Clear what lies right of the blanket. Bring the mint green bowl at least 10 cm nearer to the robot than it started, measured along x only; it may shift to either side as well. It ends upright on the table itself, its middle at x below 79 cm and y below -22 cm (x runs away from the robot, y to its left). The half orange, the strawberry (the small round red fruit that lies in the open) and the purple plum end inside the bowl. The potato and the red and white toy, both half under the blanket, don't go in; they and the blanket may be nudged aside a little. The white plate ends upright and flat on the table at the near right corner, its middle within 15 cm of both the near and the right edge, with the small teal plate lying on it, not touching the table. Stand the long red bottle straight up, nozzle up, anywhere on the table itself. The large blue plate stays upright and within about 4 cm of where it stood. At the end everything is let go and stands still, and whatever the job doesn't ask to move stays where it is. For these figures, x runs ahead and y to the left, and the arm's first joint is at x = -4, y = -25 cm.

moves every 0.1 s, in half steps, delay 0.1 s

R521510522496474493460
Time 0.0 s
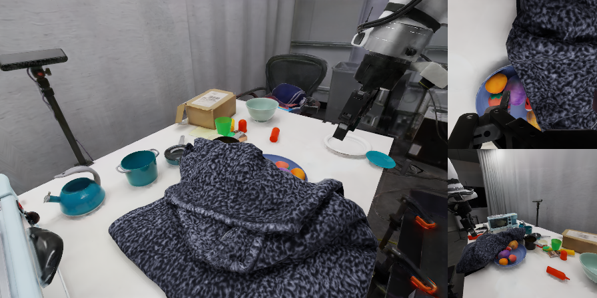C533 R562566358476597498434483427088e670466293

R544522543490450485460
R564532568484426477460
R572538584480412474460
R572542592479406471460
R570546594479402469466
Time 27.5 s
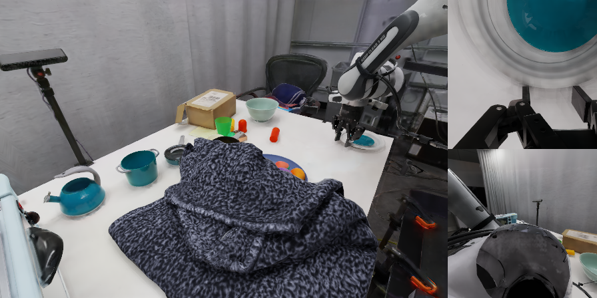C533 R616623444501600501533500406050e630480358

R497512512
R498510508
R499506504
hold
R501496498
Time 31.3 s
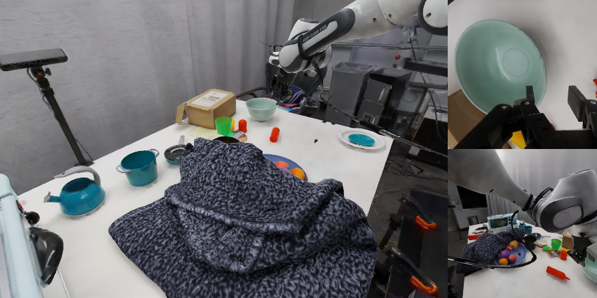C533 R555594495483593533541537417042e614502371

R502496501
R504496499
R502496499
R503498497
R501498496
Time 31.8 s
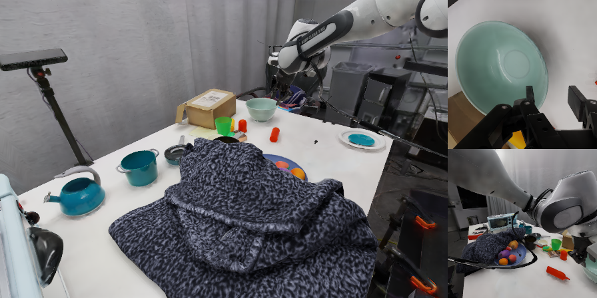C533 R555594496484593534541537417042e613503371

R501498496
R501498496
R501498496
R501498496
R491524502
R482548505
R478562511
R474568518
R476564529
R476558535
R481540532505500504500
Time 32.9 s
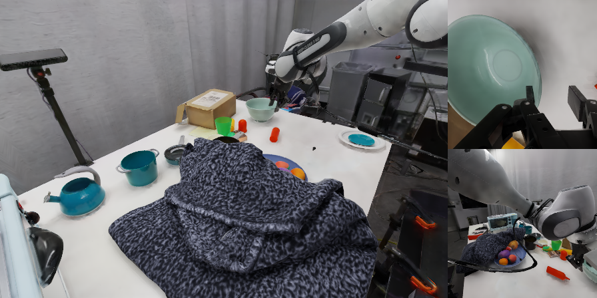C533 R554604496485594531542535416042e611507373

R484526527505500505500
R487512523505500505460
R490506520505500505460
R491504518505500505461
R491506516505500505472
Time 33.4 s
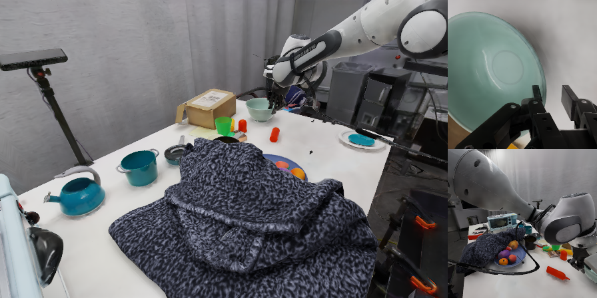C533 R552607497485594532542535416018e610512375

R492508514503500505482
R495508509501500502492
R497510503
R498508501
R499494498
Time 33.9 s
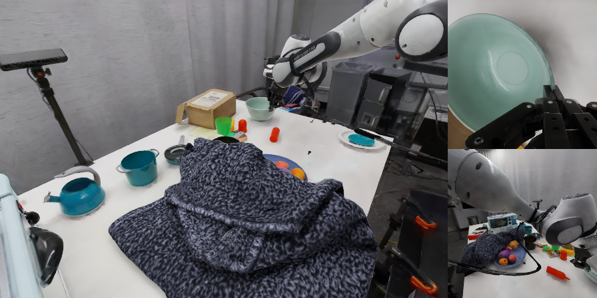C533 R552607500484593534541537417004e611513375

R499478496
R501466496
R501452496
R502454494
R503462490
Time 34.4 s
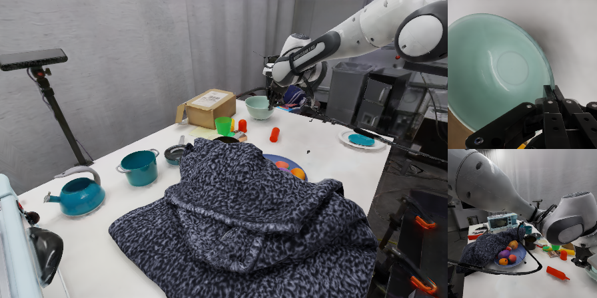C533 R551604501483592535541539418004e611514375

R506470485
R507476483
R507476483
R507476483
R506478485
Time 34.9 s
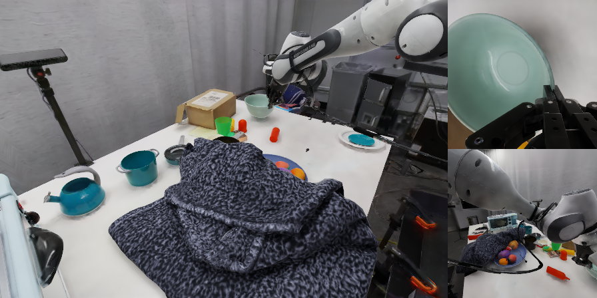C533 R551603501483592535541538417004e611513375

R506484487
R507492489
R507502491
R504508493
R503508497
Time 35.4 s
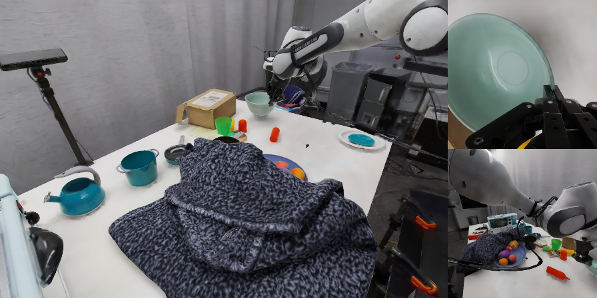C533 R551600500484593533541537417004e611511374

hold
hold
R497496503
R497496503
R497496503
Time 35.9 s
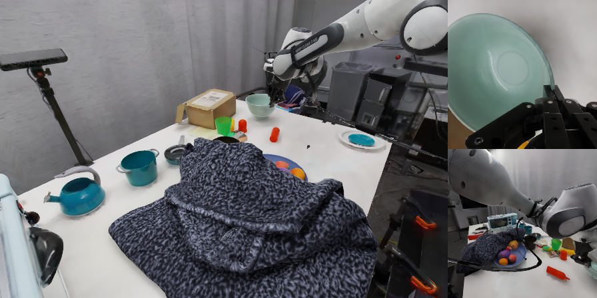C533 R552601499484593532542536417004e611510374

hold
hold
hold
hold
hold
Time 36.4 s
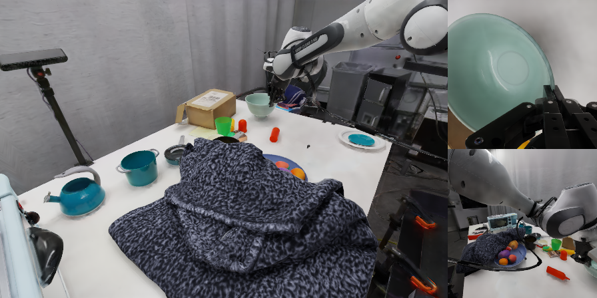C533 R551600499484593533542537417004e611510374

hold
hold
R514488471500506500496
R527474439500508500496
R543458398500514500496
R554444363498516499496
